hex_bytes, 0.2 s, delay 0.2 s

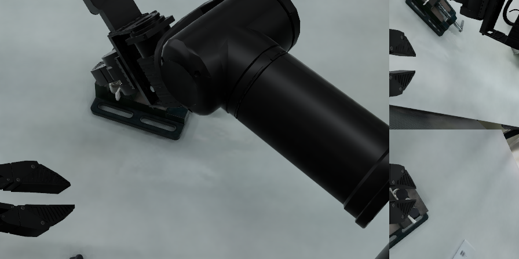R -120 682 475, -39 79 48, 78 0 63, 18. L -162 624 243, 66 71 25, 26 10 -96, 24. Camera 772, 0 88 47, 100 0 0

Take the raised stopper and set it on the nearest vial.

7DD7FE838800800800FFF800800800800800800C7C
